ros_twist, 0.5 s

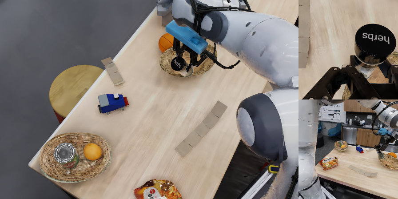R 514 -256 151, -1 31 -95, 100 3 0, 47. Camera 148 269 997, 36 -35 -87, -70 -72 0

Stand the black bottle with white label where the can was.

twist: {linear: {x: -0.031, y: 0.046, z: -0.024}, angular: {x: 0.63, y: 0.10, z: 0.29}}
gripper: {position: 0.007}
